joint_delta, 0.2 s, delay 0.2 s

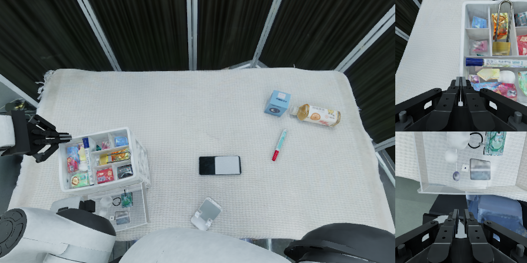R joints -1 18 69 -128 -13 129 21, 176 232 171, -15 -4 -99, 20 -98 1, 10. L joints -43 -36 64 -148 2 141 54, 457 336 263, 32 -43 -85, -94 -21 -25, 1. Camera 243 -39 851, 36 -1 -93, -2 -100 1

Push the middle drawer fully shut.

R590546406483439569551500 L500500503498499494501499
